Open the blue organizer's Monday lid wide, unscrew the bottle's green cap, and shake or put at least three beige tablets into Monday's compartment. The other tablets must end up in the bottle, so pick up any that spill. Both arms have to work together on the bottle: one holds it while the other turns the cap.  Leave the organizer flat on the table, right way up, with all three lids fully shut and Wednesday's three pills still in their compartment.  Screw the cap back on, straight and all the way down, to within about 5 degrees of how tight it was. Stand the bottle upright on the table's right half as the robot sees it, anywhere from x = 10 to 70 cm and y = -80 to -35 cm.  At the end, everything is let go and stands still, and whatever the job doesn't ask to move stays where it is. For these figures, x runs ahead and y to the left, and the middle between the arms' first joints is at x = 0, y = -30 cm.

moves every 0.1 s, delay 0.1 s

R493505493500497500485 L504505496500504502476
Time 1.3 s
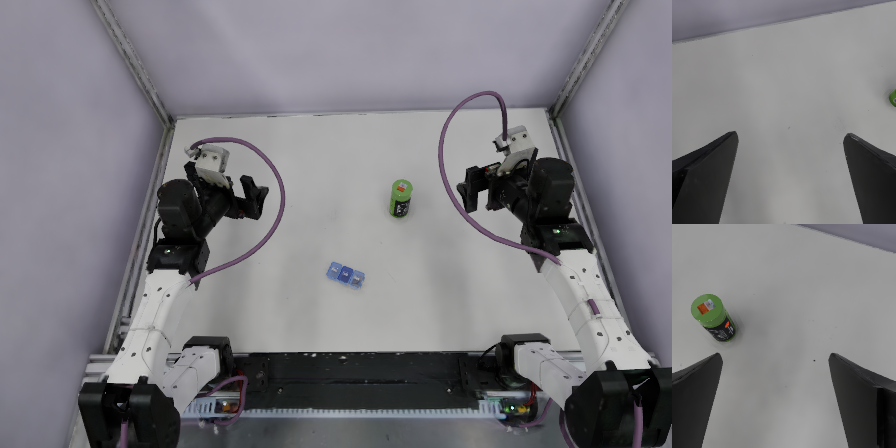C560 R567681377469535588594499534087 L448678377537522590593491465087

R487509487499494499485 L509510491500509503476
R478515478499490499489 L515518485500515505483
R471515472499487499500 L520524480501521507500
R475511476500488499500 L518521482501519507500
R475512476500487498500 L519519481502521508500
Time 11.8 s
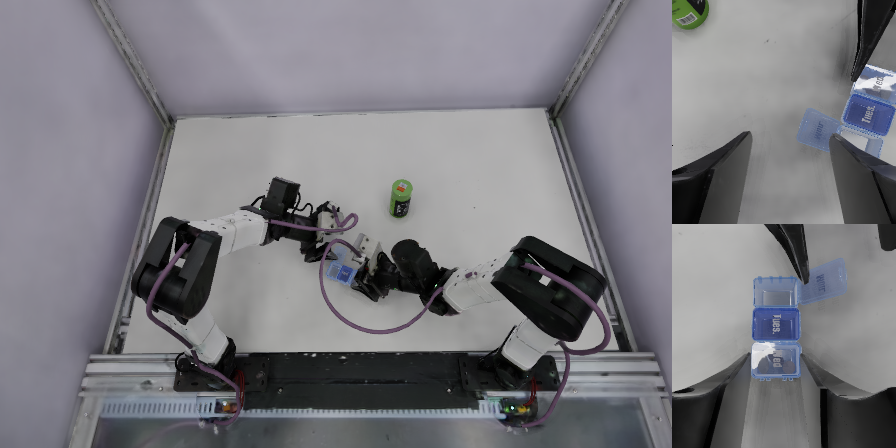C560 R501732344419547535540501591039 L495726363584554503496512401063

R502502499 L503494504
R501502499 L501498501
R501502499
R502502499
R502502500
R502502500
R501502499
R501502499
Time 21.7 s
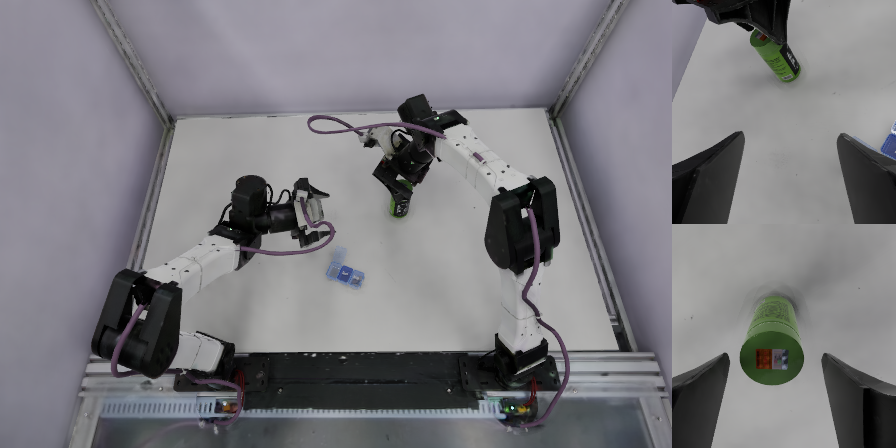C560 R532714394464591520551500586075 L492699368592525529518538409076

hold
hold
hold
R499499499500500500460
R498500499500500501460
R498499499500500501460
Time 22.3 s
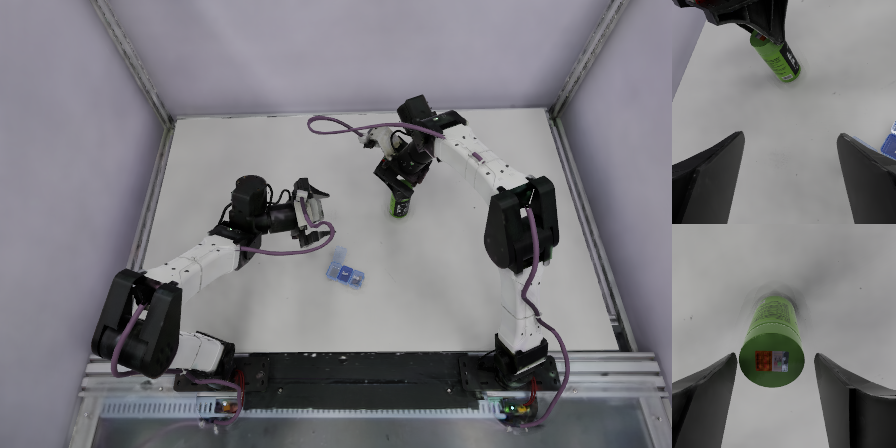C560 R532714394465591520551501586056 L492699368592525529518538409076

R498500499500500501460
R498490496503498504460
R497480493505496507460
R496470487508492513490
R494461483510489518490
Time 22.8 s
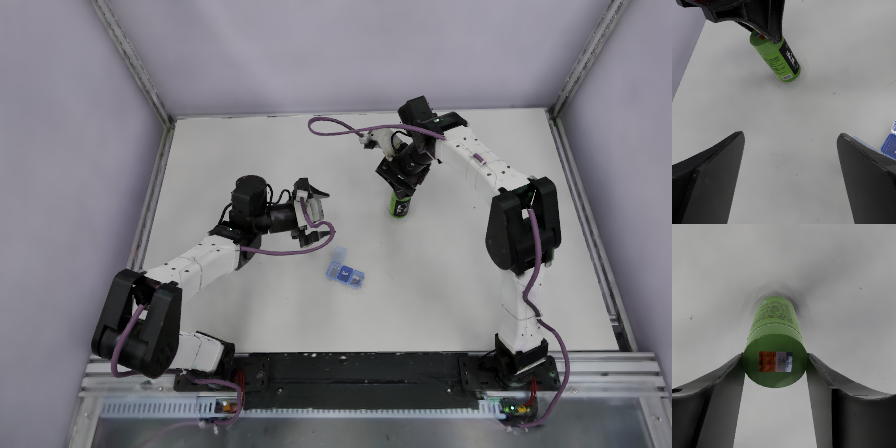C560 R532714393463591521550501587048 L492699368592525529518538409076

R491458480514487522490
R490456484518486525490
R489460486520486526490
R487464487520485526490
R485467488520485526490 L505500500500501500500
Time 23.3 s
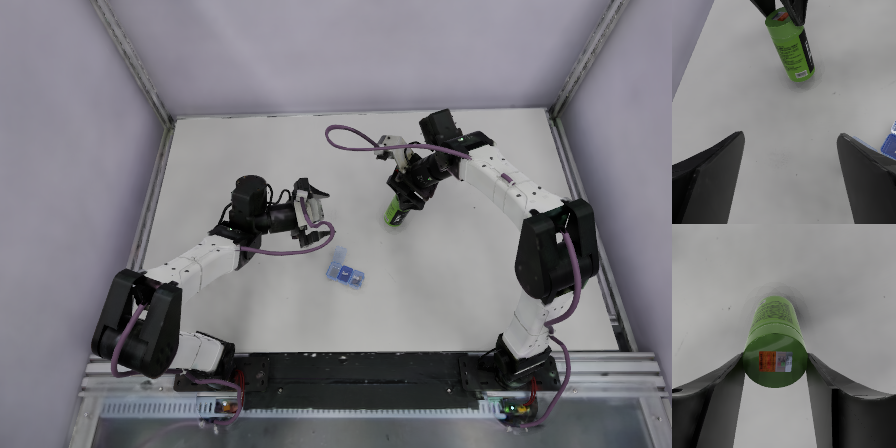C560 R531708382444580522540503591048 L492699368592525529518538409076

R485467487521484527490 L510500500500502500500
R485465487522484527490 L518500501500504500500
R486462486523484527490 L523500503500505500500
R485461488522485526490 L524499507501505500500
R486462489521486524490 L522495509502504499500
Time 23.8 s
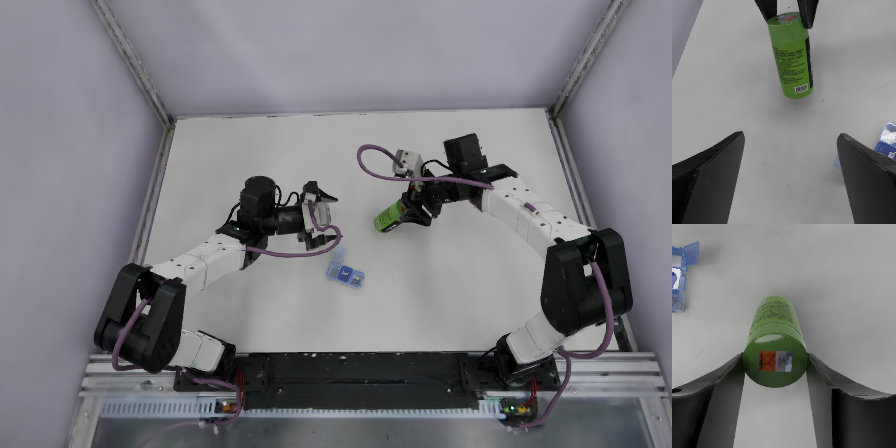C560 R530706374424561524529498596048 L497700366594526523512537408076

R487465491519487522490 L519493509503503499500
R490469495516489517490 L513492509503501499500
R491470496515490515490 L511493509503501499500
R493471496514491513490 L510493510503500499500
R494474492514491513490 L511495510
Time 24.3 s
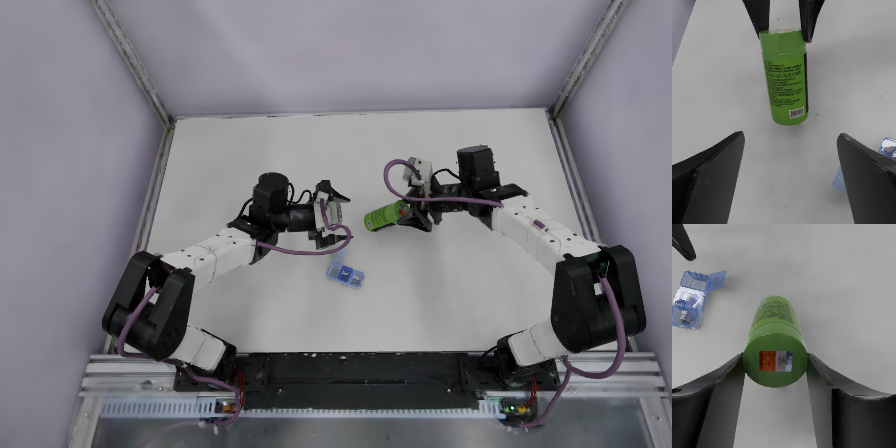C560 R527702370413544523522492597048 L503700365595526518508537407076

R495474491513492513490 L513495510502501499500
R495474491513492513490 L513494510
R496474493512492512490 L511493511
R496475495511494510490 L507494510
R497477497509495508490 L504494510502499499500
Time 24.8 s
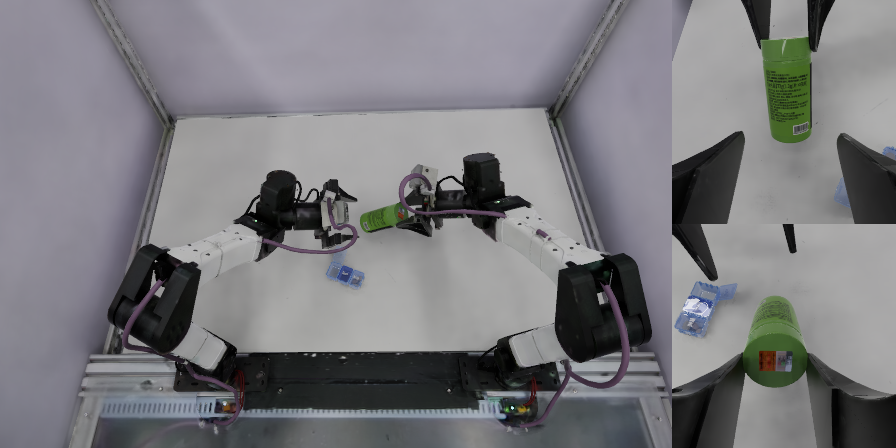C560 R526700368409535521517487598048 L506700365595526515505537407076

R498480497508496506490 L503495511502498499500
R498481497506496505490 L503495511502498499500
R499482497506496505490 L502495511502498499500
R499484498505497504490 L502496509
R499489499504498503490 L501496507
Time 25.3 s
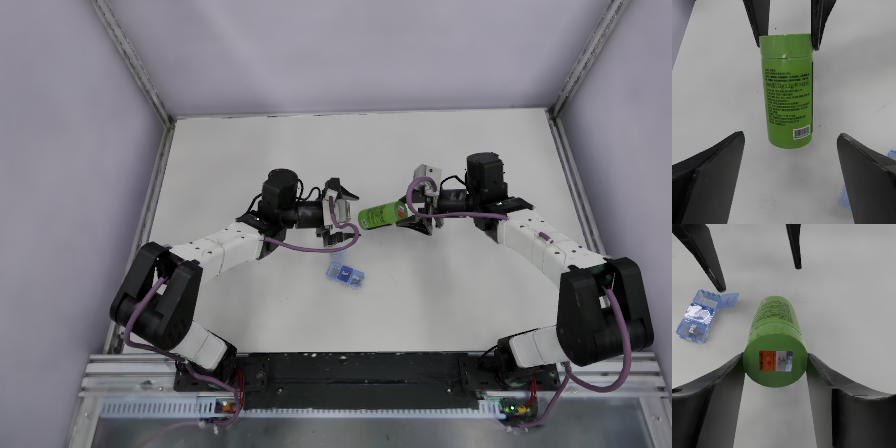C560 R526696367407530520515483597048 L507699366595526515505538407076

R499495500 L500498504
L499499503
R500503500
R501503500
R501503500
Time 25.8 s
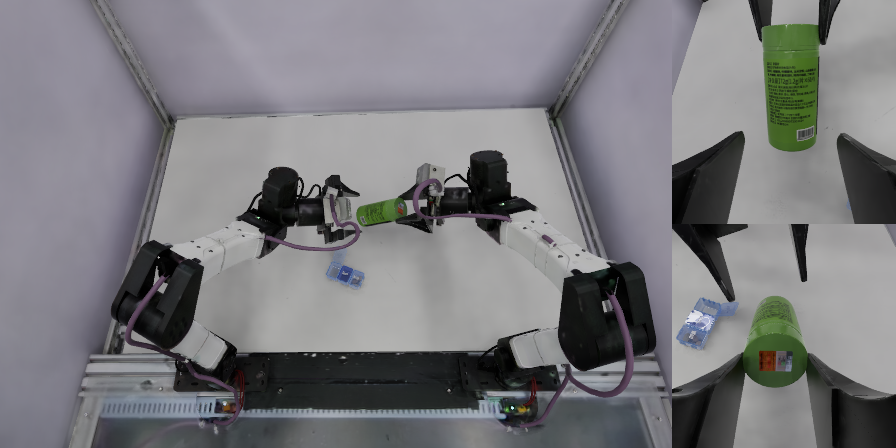C560 R525694367406527519514480597048 L508699368595525517506539408076

R501503500
R501503500
R501503500
R501503501
R501502501
R501502501
R500502501
R500502501
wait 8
L507504501
L513507502
L521510505499499501500
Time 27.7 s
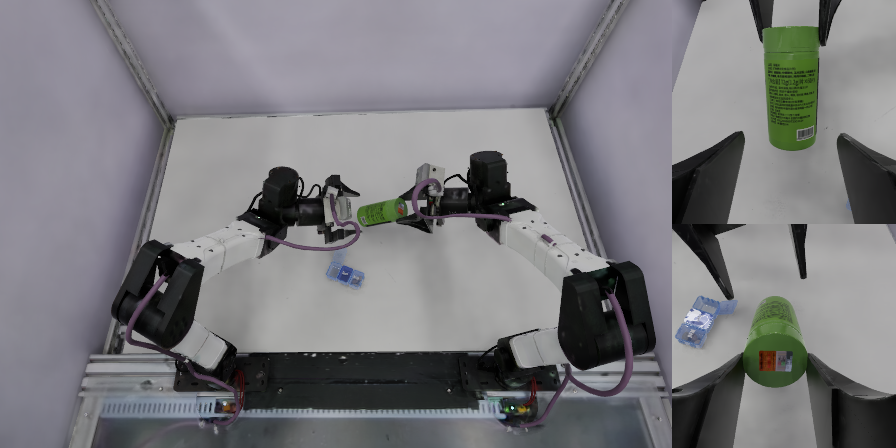C560 R526694367406528520515481597048 L508699368595525517506538408076

L525509506
L524505508
L515500508503498499500
L512499507503498499500
L511498506503498499500
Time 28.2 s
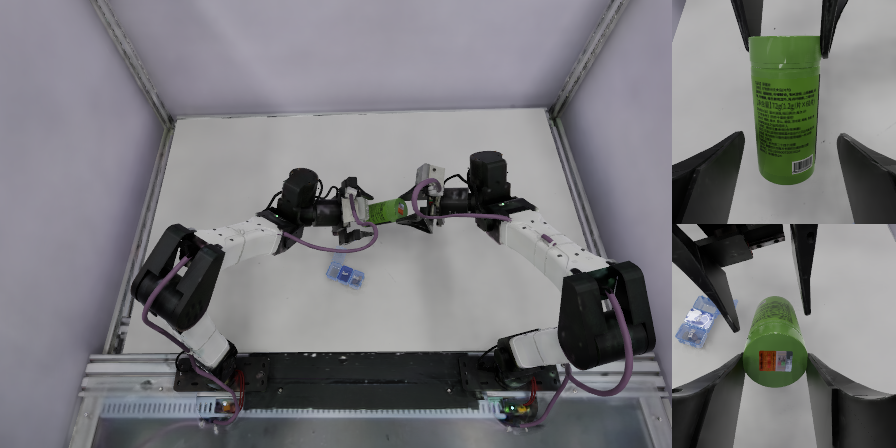C560 R526694367406528520515481597048 L515704369595528516505536407076

L513499505
L512500504
L510500504
L510499505502499500500
L511498505
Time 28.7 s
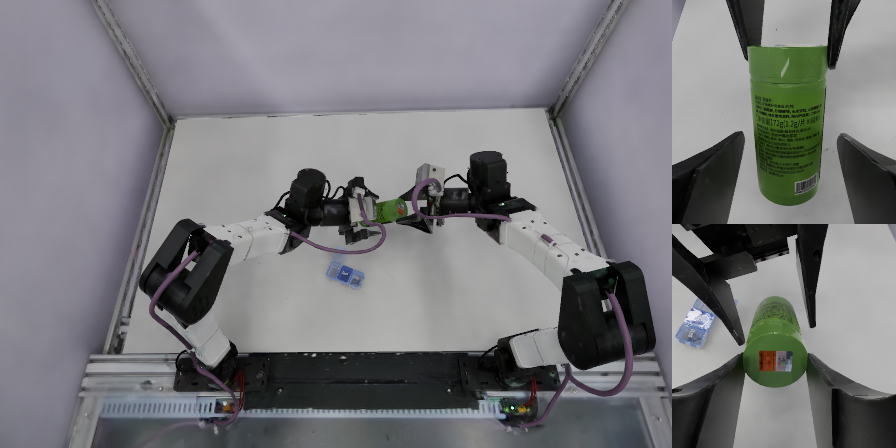C560 R526695367406528520515481597048 L519706370594528517506536407076

L509498503
L506499501
L503500500
L502499501
L502499501
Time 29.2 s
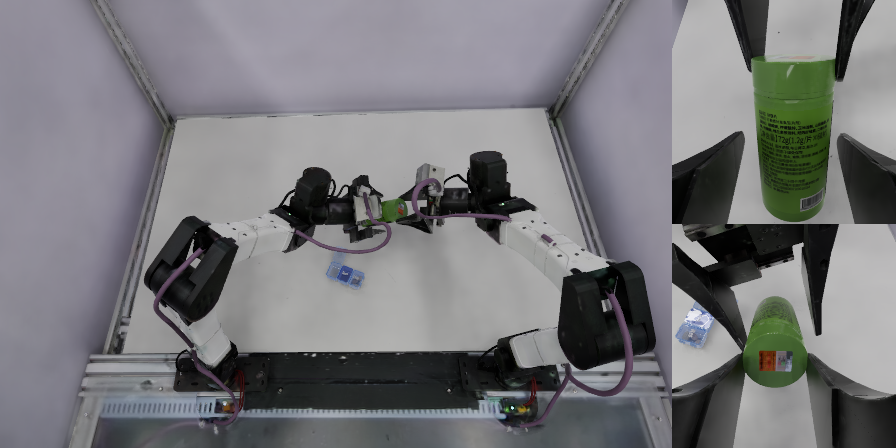C560 R526695367406528520515481597048 L521706371594528517506537407076

L502499500
L502498500
L502498500
hold
hold
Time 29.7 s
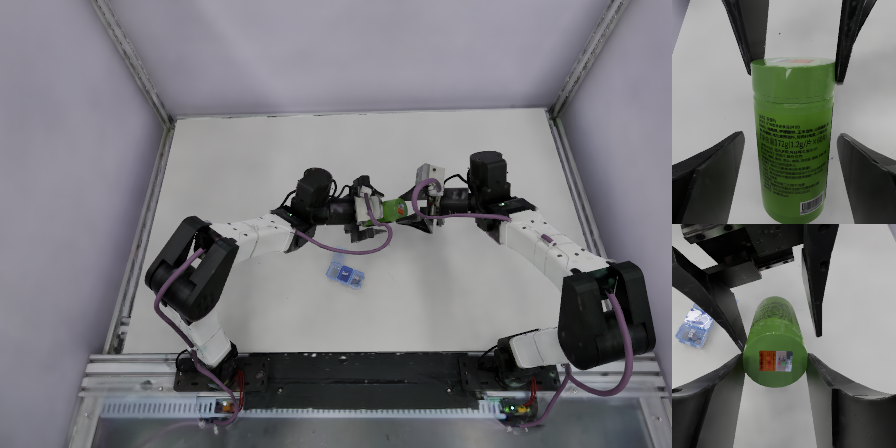C560 R526695367406528520515481597048 L522705371594528518506538408076

hold
hold
hold
L499501500499500500460
L499501500499500500460
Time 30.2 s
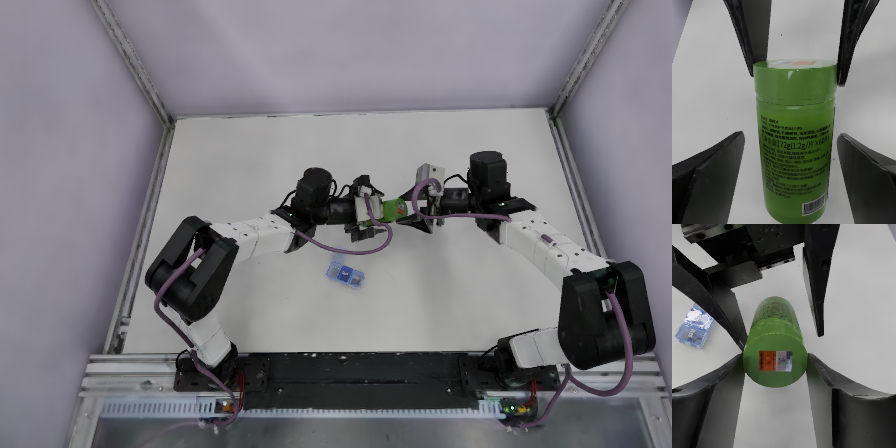C560 R526695367406528520515481597048 L522705371594528518506538408070

L499501500499500500460
L499500501501499500460
L499500501501499500460
L499500501501499500460
hold
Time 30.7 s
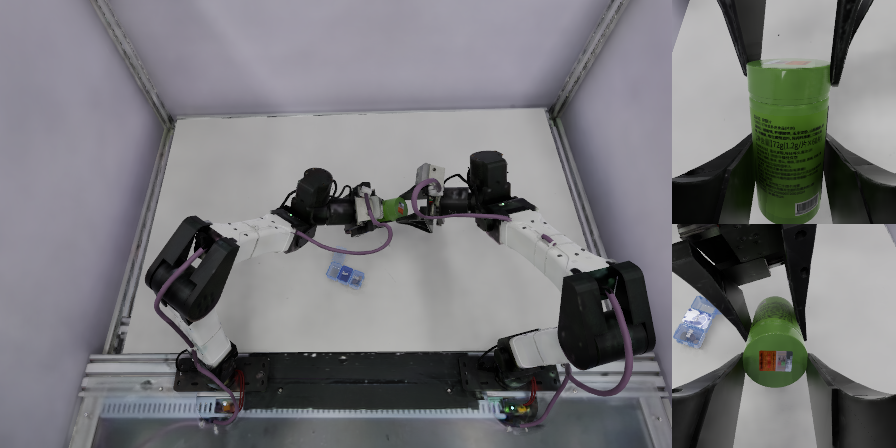C560 R526694367406528520515480597048 L522705371595528517506537407049

hold
R500500498503497499490 L499500500497503501490
R500500498506494498490 L499500499493506502490
R500500497510490497490 L500501499488510504490
R499499498515487496490 L501500497483515504490
R498499496518484496490 L500500495481517505490
R498500494519482496490 L498501491479519505490
R497501492519481496490 L496501488477519506490
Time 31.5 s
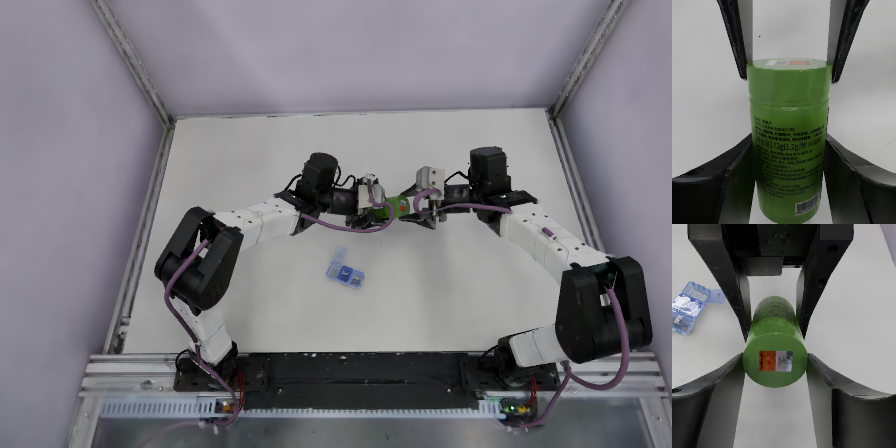C560 R527695369406531517507469595048 L523706372594533502493525403049

R496500490519480496490 L495500486476519506490
R496500488518480496490 L494501484475519506490
R495500487518479496490 L493500482475519506490
R495500485517479497490 L492500481474518506490
R494500485516479498490 L491499480474518506490
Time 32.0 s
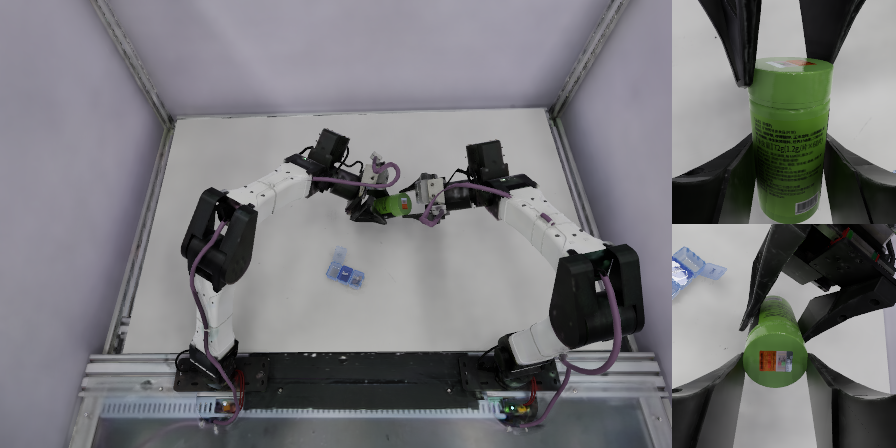C560 R528695370408538509488450586048 L524707372589538475472503404049

R493498484511483500490 L488499480479513504490
R492497483506487502490 L486499481484508503490
R491495483503490503490 L479503483488503501490
R491493488502493504490 L478503489491502499490
R493493491501495504490 L472508494493501499490
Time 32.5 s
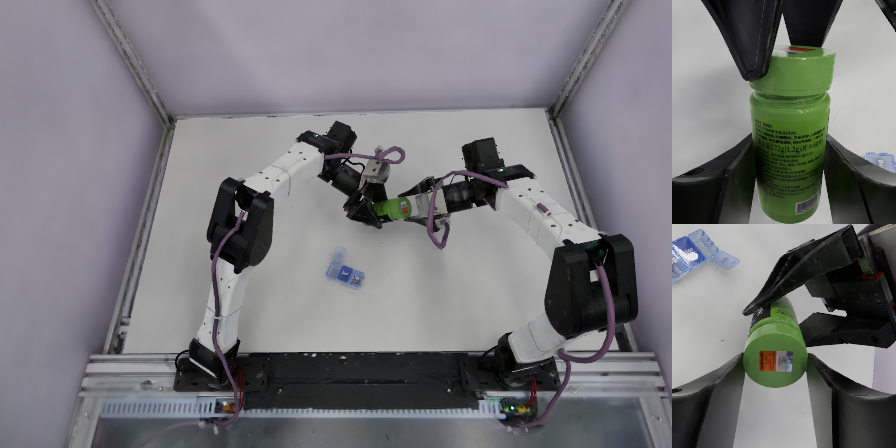C560 R528697368409541501475442577048 L522710370583539460461488409049

R495494492500496503490 L465515495493500499490
R496495494500497502490 L457515489496499503490
R499496498 L452514480498498507490
R500497501 L452507475501498509490
R500498502 L467489479503499505490
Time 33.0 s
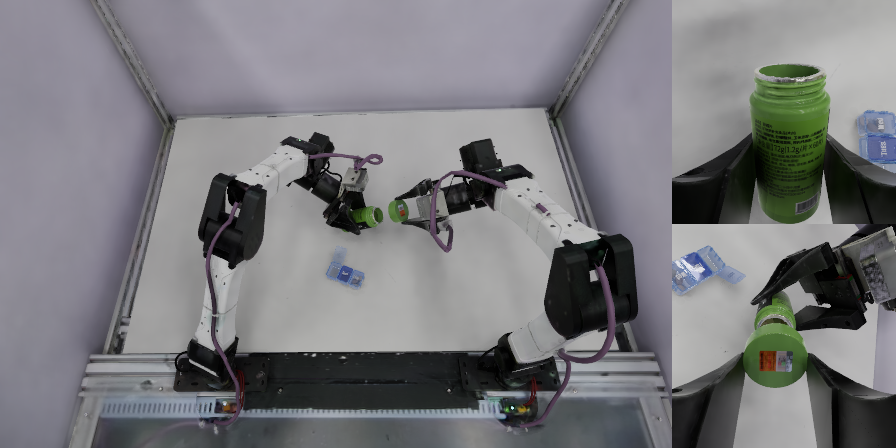C560 R526695366408538497473441577048 L508720370581544461465483408049

R500499502 L469480485508498504490
R501499502 L465483485509497505490
R501499502 L456493480508496508490
R500499502 L465493484505497506490
L466494485506498507490
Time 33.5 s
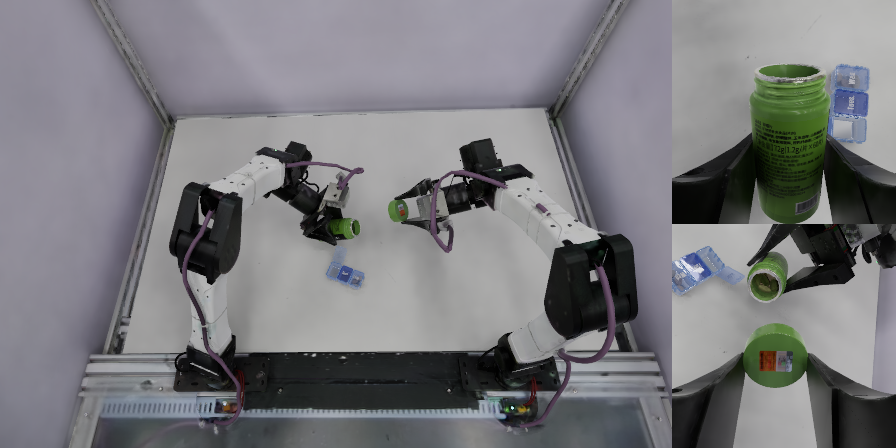C560 R526695366407538497473441576048 L494720365577556470471489405049

L465496483506498508490
L458500477506497510490
L467495481504498507490
L472497483505498508490
L477500483505499508490
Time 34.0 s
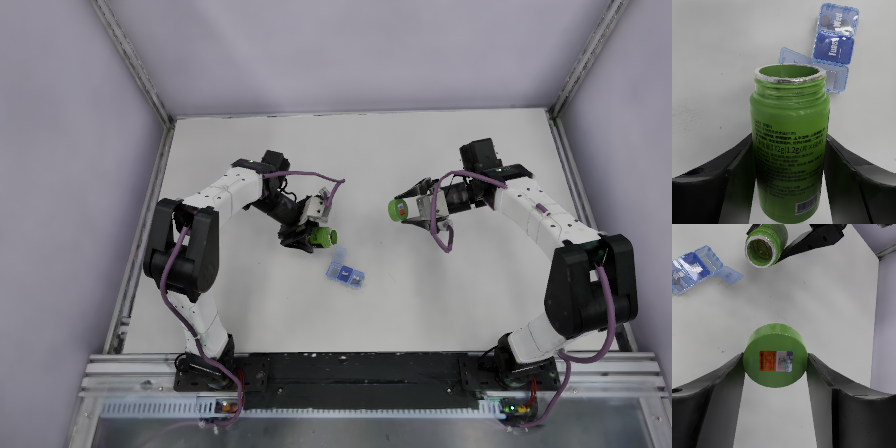C560 R526695366407538497473441576048 L481722362571568480477496403049

L476505478503499510490
L478502479502499509490
L486502483501499508490
L492504483500499507490
L497505482498500507490
